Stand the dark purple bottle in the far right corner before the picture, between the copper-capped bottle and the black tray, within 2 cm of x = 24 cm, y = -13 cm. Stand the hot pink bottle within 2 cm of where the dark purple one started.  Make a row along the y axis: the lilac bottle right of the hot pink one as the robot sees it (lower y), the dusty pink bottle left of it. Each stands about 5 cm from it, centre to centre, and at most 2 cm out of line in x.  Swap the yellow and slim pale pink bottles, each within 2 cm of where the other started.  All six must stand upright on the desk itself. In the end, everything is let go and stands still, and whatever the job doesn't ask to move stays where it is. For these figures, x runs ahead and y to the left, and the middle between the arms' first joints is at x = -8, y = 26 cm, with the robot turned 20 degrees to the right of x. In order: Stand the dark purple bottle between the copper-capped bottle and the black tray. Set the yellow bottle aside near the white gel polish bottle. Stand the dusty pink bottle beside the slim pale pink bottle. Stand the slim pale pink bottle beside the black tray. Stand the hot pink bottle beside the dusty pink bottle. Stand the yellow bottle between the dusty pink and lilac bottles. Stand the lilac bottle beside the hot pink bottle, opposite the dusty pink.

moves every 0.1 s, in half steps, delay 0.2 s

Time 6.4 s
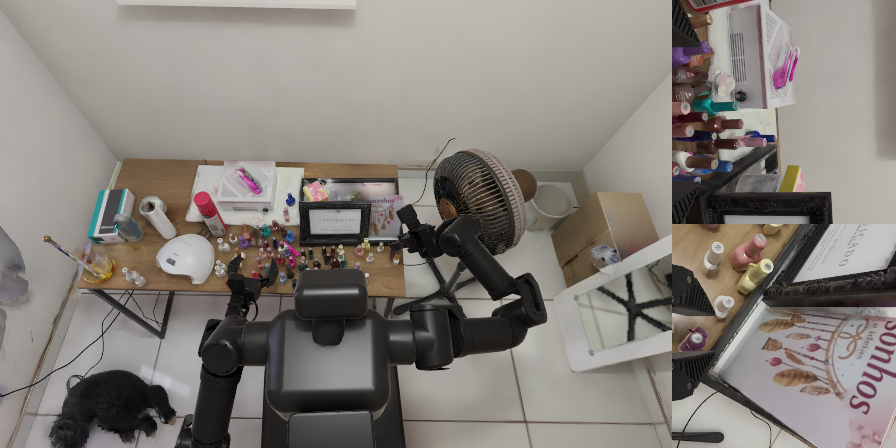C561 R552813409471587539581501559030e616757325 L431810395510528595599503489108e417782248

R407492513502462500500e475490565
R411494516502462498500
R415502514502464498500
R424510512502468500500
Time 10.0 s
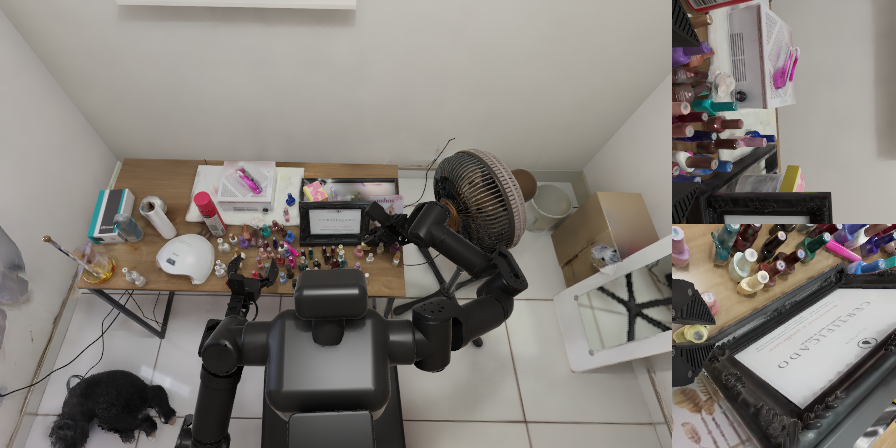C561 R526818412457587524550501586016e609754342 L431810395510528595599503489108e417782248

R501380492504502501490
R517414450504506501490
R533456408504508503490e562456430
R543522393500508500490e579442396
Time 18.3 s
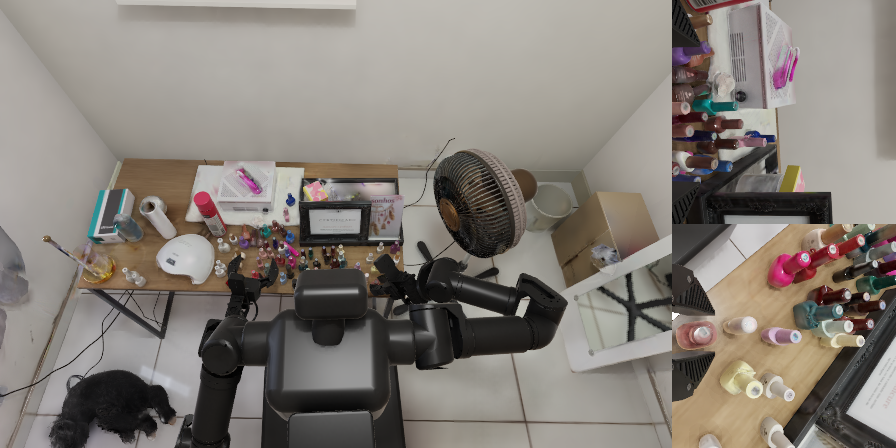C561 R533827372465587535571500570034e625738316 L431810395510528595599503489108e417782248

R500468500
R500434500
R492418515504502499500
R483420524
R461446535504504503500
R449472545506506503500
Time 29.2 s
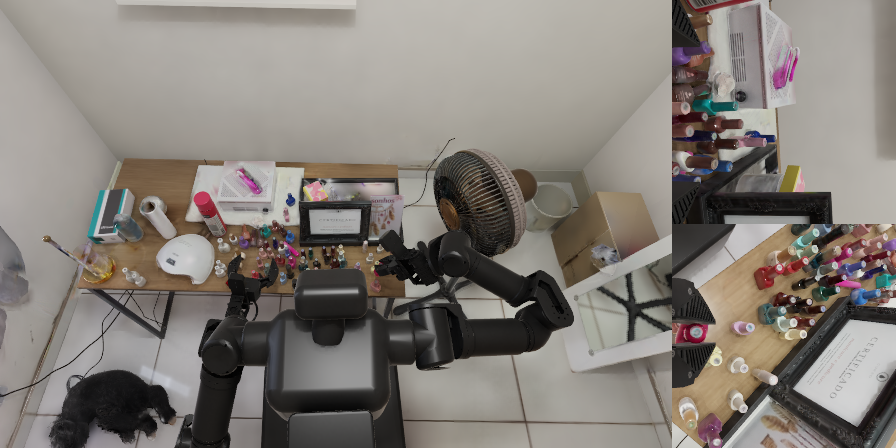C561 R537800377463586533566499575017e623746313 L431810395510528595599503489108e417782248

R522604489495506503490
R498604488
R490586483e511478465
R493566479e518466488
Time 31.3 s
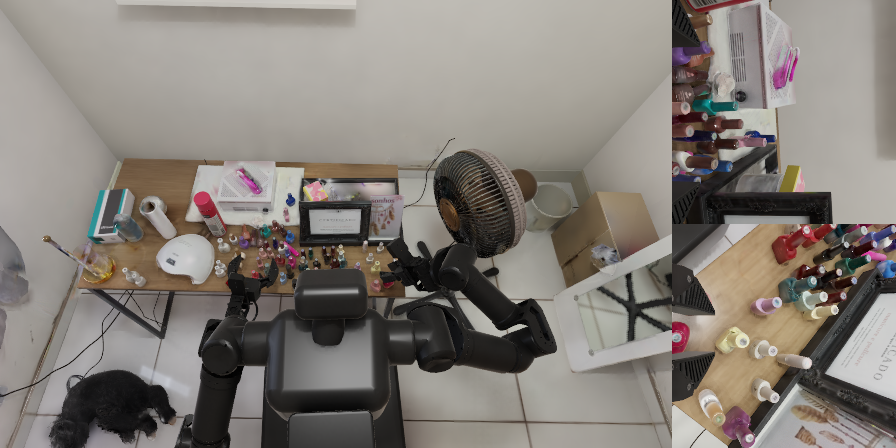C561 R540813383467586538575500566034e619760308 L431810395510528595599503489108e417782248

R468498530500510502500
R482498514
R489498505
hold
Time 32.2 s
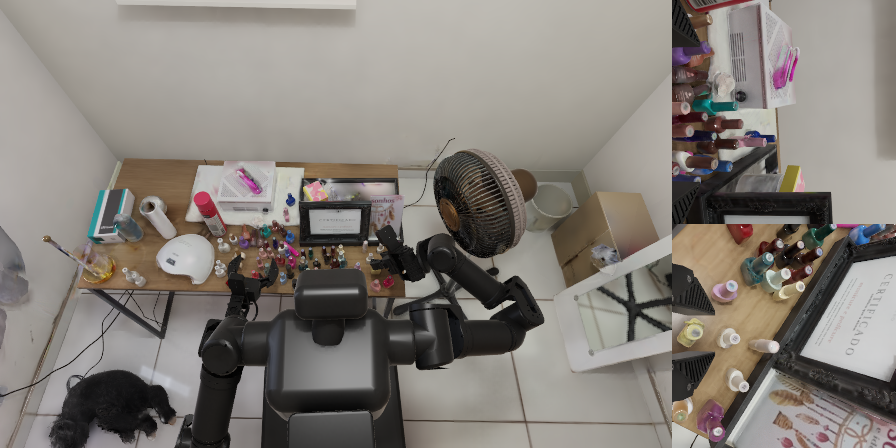C561 R535815390471586541581499558034e616761320 L431810395510528595599503489108e417782248

R499550494
R499534496
R499522494
R500510498500500500466
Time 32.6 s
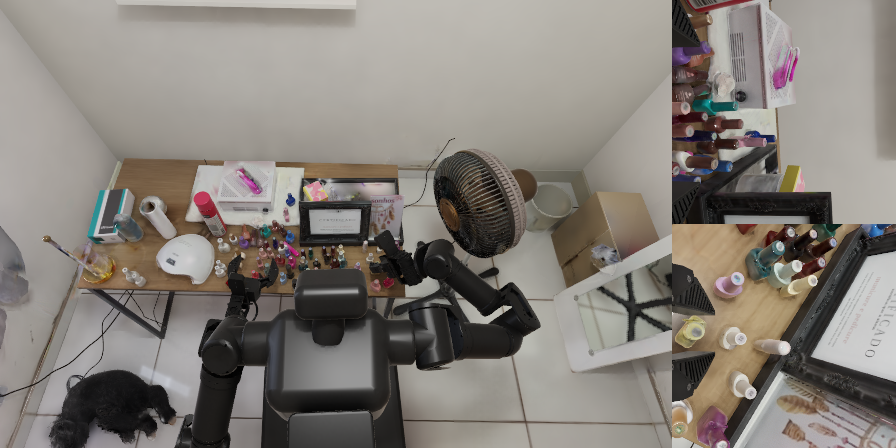C561 R535823390471587541582500558034e615765317 L431810395510528595599503489108e417782248

R500506498500500500466
R498502498500500500476
R500502498500500500485
R500478498500500500485
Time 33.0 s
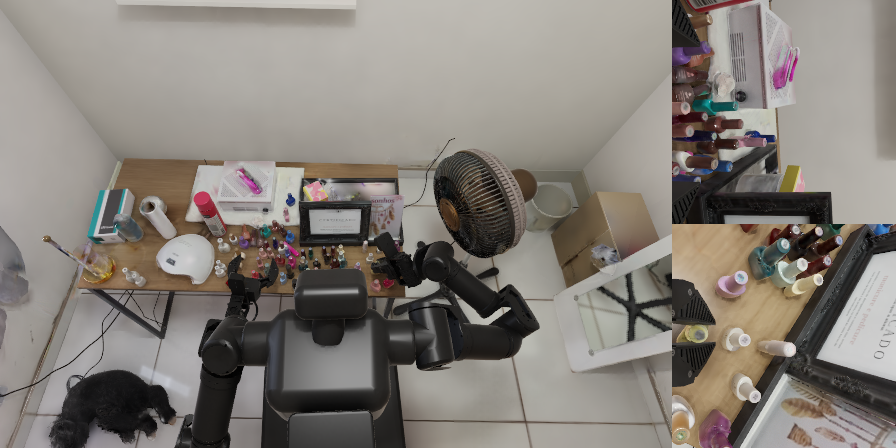C561 R535825390471586541582499558016e615765316 L431810395510528595599503489108e417782248

R501454496498500500485
R503462506
R505484511
R504496503
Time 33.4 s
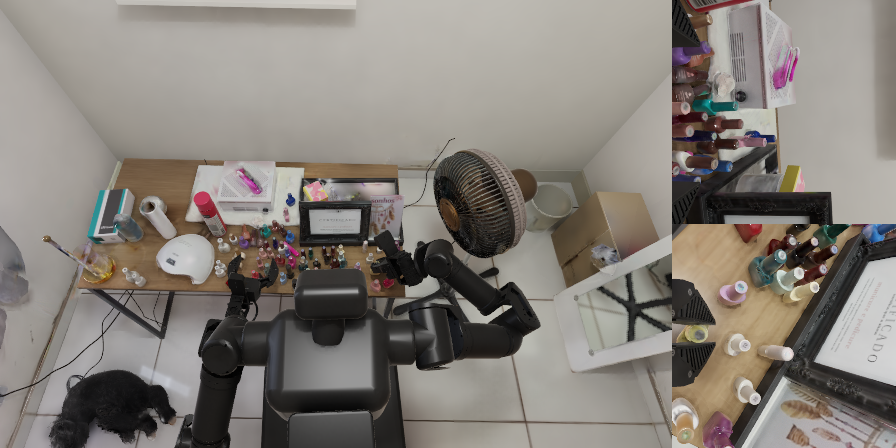C561 R534819389471587540582501558016e615764318 L431810395510528595599503489108e417782248

R504498503
R504498503
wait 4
R486494488502490500490
R469488474500482500490
R453502459500474500490
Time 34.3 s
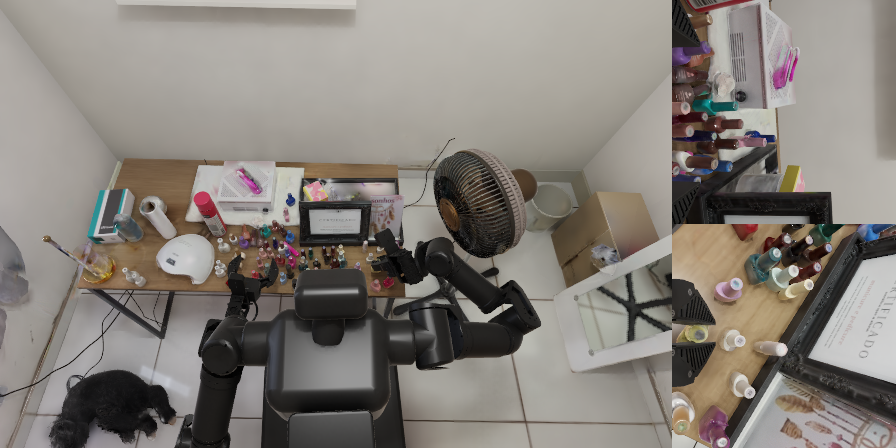C561 R534819389470587540580500560016e615764319 L431810395510528595599503489108e417782248

R442520452500468500490
R455532461500478502490
R474532480500490502490e501502494
R488526486e506492497
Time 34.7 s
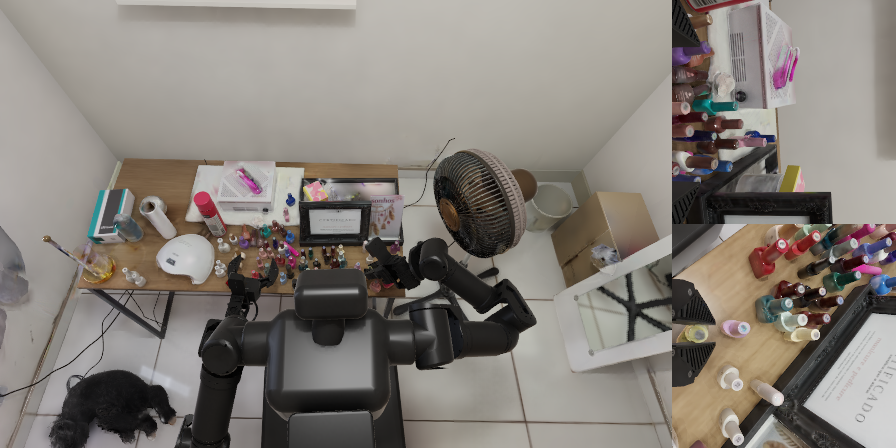C561 R525821382464587535568499573016e613766320 L431810395510528595599503489108e417782248

R497518492
R497508495500500500519
R499506496500500500519
R497504494498500502517
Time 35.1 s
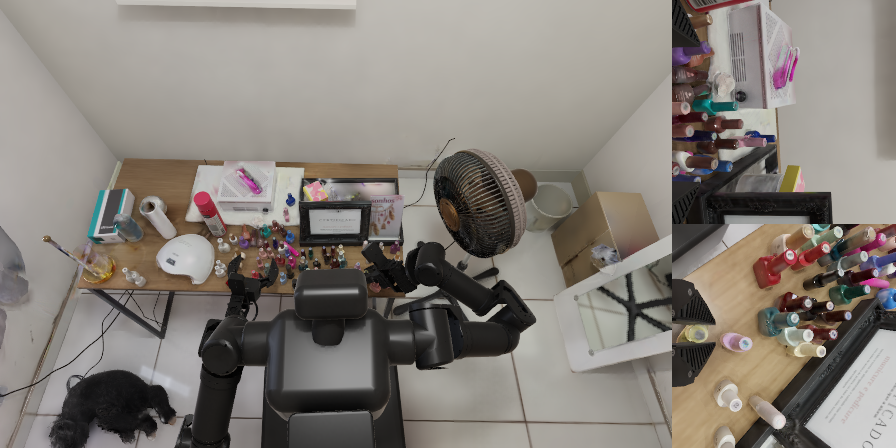C561 R524825381464587535567499574017e613766319 L431810395510528595599503489108e417782248

R497502495498500502507
R497502495
hold
hold
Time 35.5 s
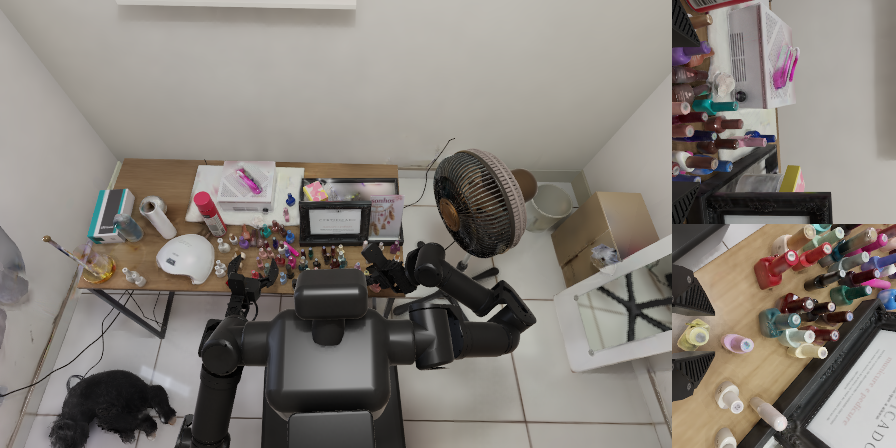C561 R524825380463587534567499574033e613766319 L431810395510528595599503489108e417782248

R498468500
R500434500
R487436537504510499505
R473456561504520499505
R460478553500516502500
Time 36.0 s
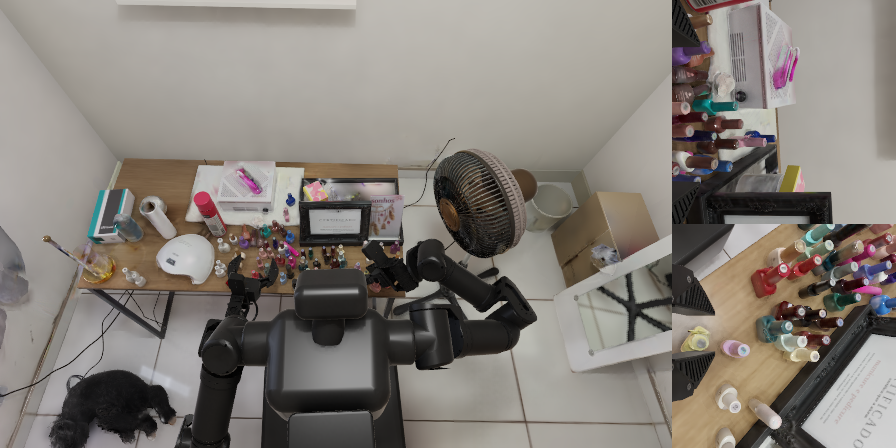C561 R524816382466587535570499571034e612765324 L431810395510528595599503489108e417782248

R465490546502514502500
R481498524502508502500
R489500505
hold
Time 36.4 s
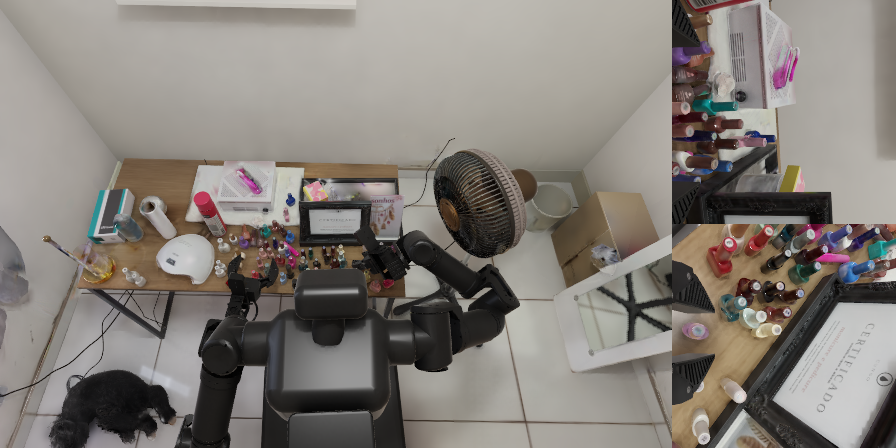C561 R518814390468587539577500564038e606769332 L431810395510528595599503489108e417782248

hold
R498524500
R498550500
R499564494
R501562494
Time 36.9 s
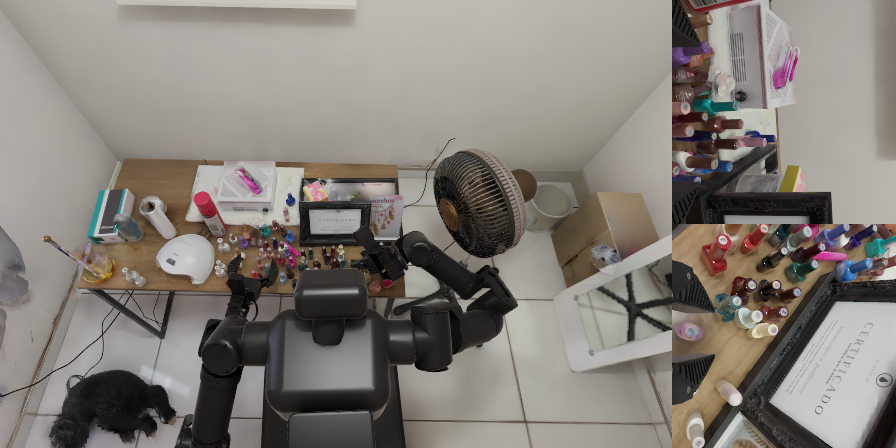C561 R518819391468586540577499564038e605771331 L431810395510528595599503489108e417782248

R501544494
R499526496
R498510498498500500463
R498504498498500500463
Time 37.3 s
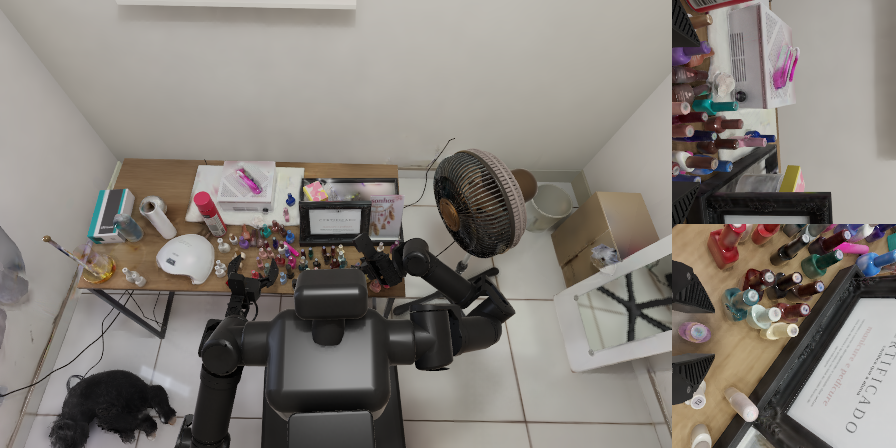C561 R518827390468586539577499564038e604774327 L431810395510528595599503489108e417782248

R498502500500500500472
R498500500500500500483
R498476498500498500483
R498452498500498500483
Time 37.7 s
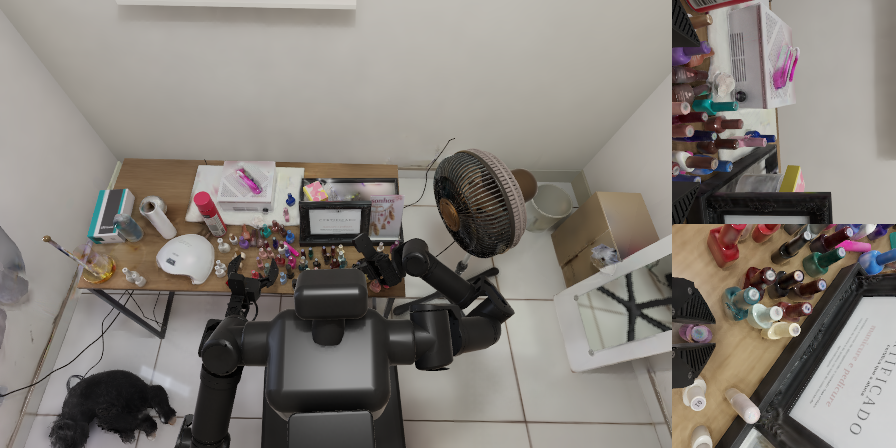C561 R518828390469587539577499563018e604774327 L431810395510528595599503489108e417782248

R501462506
R503484508
R504498503
hold
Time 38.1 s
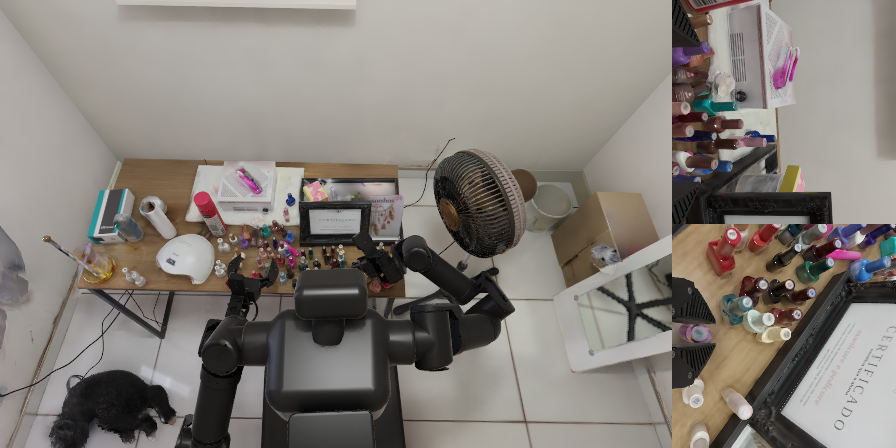C561 R517822390468587538577500564018e604772329 L431810395510528595599503489108e417782248

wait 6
R500472500
R500444500
R510404503502502500490
R520380501
R567404497504510501490
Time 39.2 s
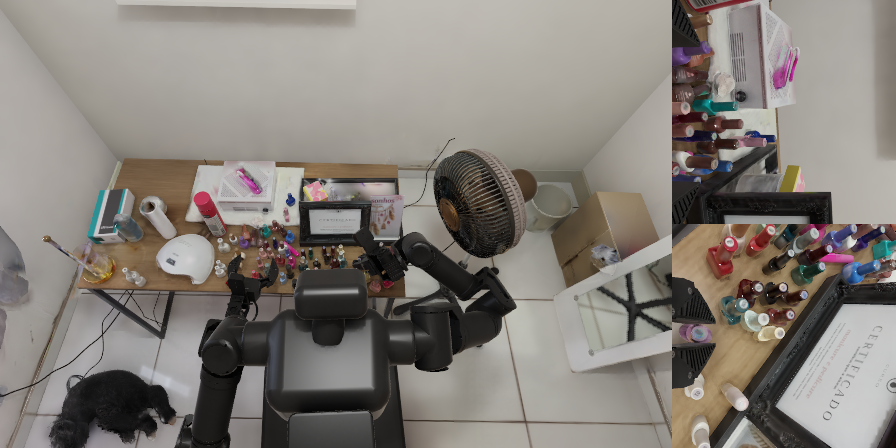C561 R518812389468587537577501564018e607767330 L431810395510528595599503489108e417782248

R607438489504516499490
R626484479500520498490
R581504485500514498490
R565516483498510498490
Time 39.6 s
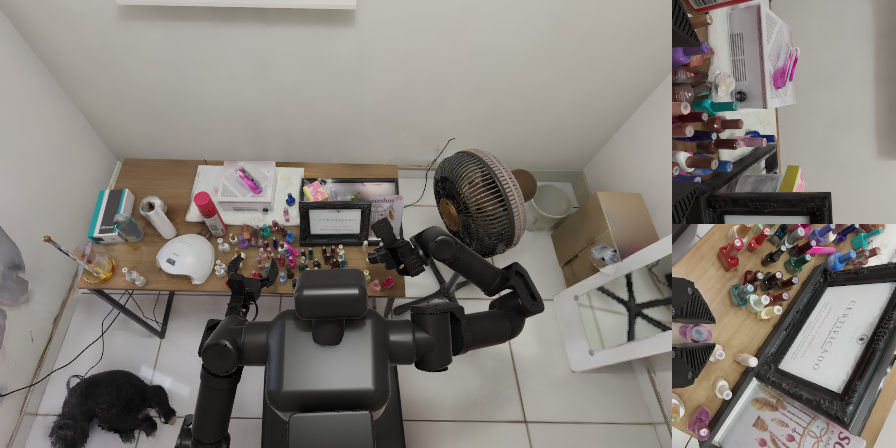C561 R535797387470586542582501557018e618753324 L431810395510528595599503489108e417782248

R557514482498508500490
R579552481498512498490
R584588479498514502490
R557610482495514503490
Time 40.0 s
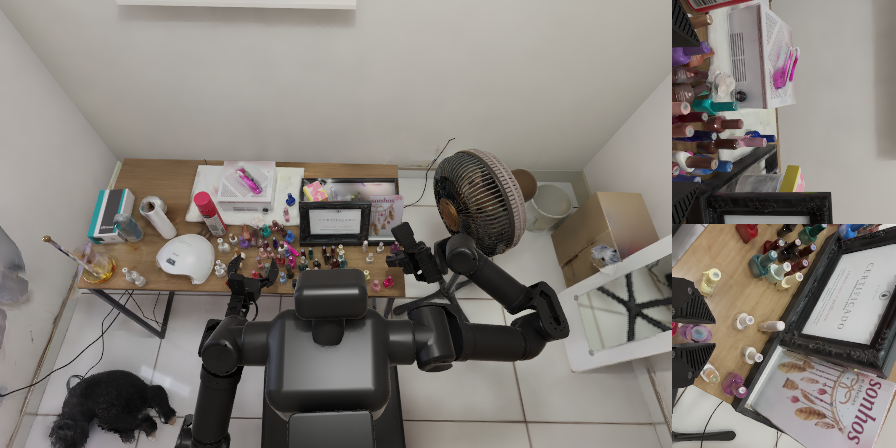C561 R549802384476586544585497552018e621753308 L431810395510528595599503489108e417782248

R528612488497510504490e453566417
R501588490497502506490e488508442
R496568485
R494544487
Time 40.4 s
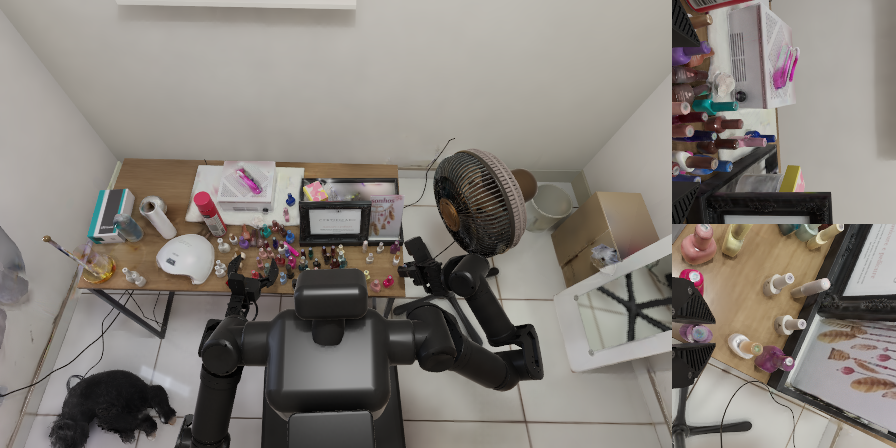C561 R558822383477586545588499547018e613769292 L431810395510528595599503489108e417782248

R495524491e515476496
R497512495498502500517e520472503
R501510494498500498517
R497506495500500502515
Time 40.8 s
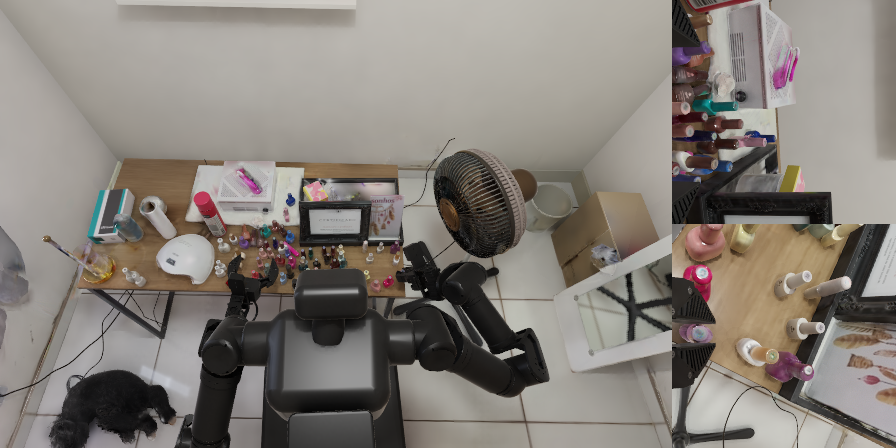C561 R558828382477587545588499547019e614767289 L431810395510528595599503489108e417782248

R498502498500500502506
hold
hold
hold
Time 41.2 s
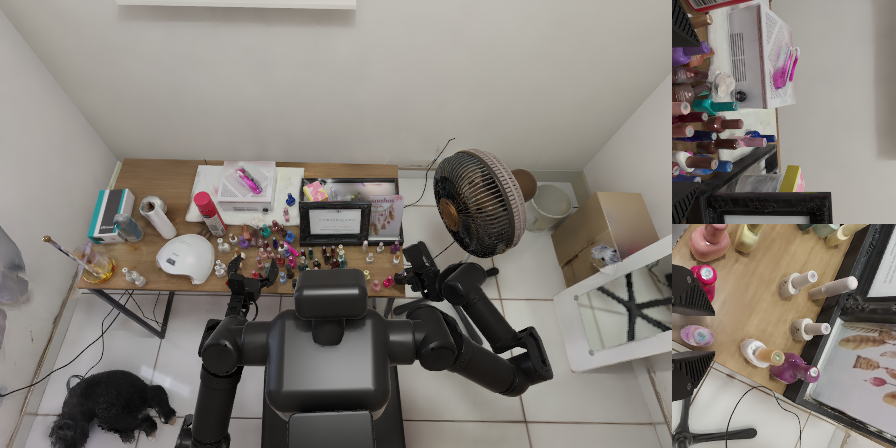C561 R557828382477587544588500547033e615765289 L431810395510528595599503489108e417782248

R500468500
R500434500
R493408491
R483402475e535440521
R468434451502498498540e527448498
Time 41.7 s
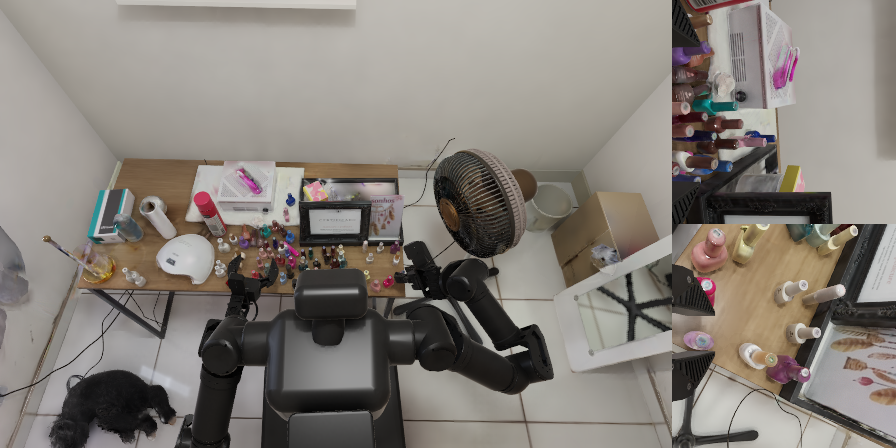C561 R556818380476587544589501546033e617763291 L431810395510528595599503489108e417782248

R461472430501498496540
R462494436498498500540
R474500456498498502540
R489500480500500500536
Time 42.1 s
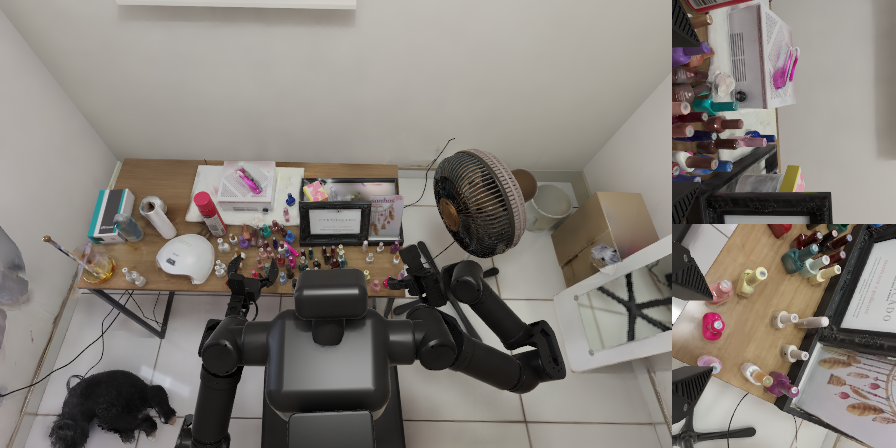C561 R549808369477587544588499547071e620757290 L431810395510528595599503489108e417782248

R495500493500500500525
R498502498500500500513
hold
hold
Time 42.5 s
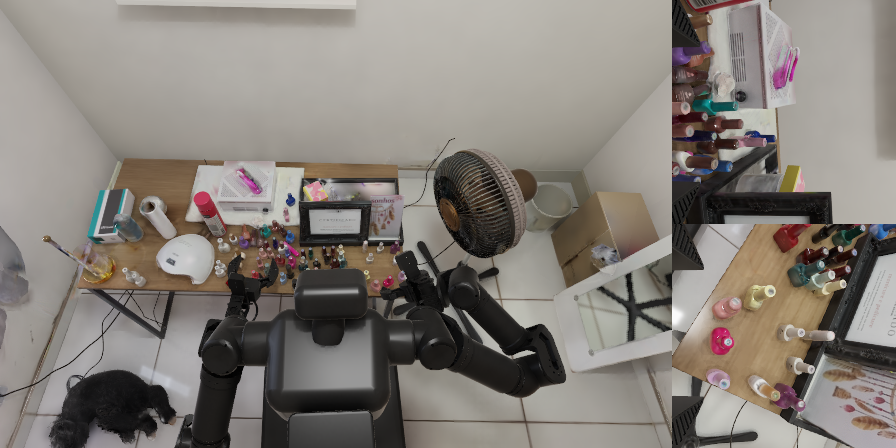C561 R548808367477587545588499547108e619758288 L431810395510528595599503489108e417782248

hold
hold
hold
hold
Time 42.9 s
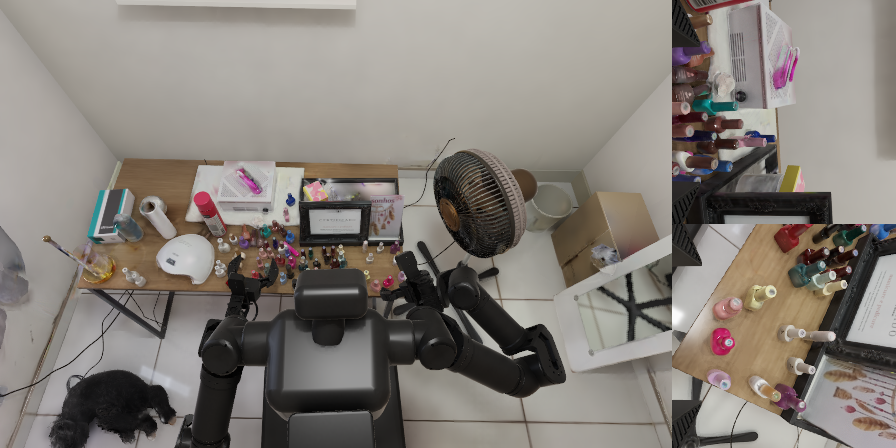C561 R548808367477587544588499547108e619758288 L431810395510528595599503489108e417782248

hold
hold
hold
hold
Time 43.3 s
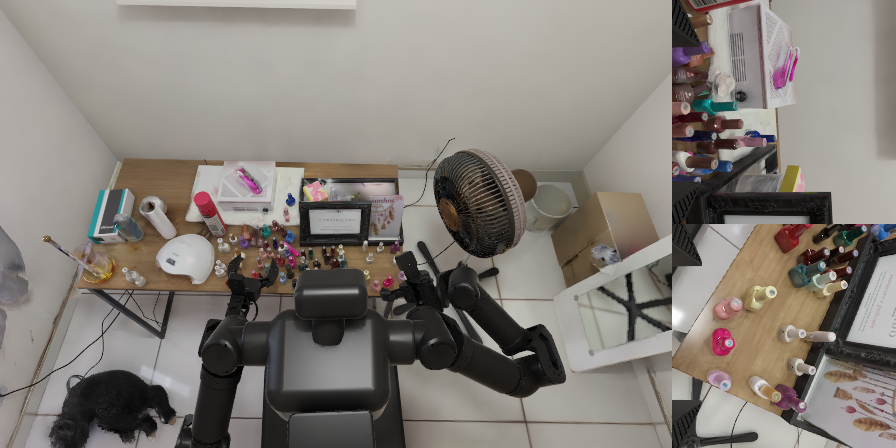C561 R548808366477587544588499547108e619758288 L431810395510528595599503489108e417782248

hold
hold
hold
hold
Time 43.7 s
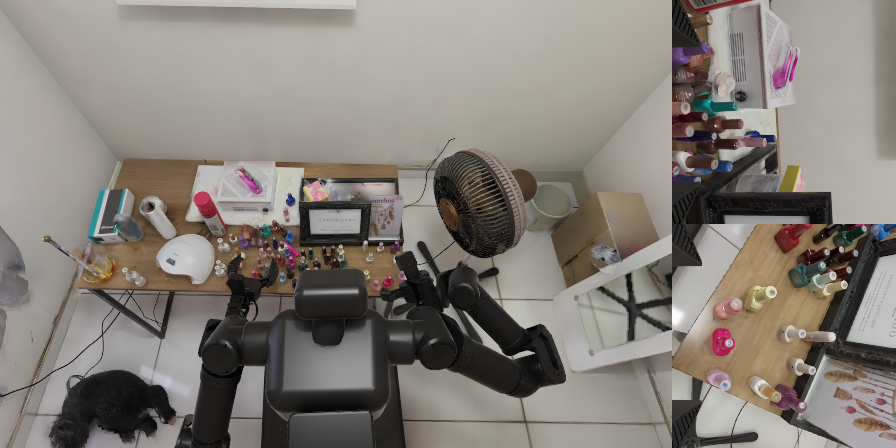C561 R548808366477587544588499547108e619758288 L431810395510528595599503489108e417782248

done
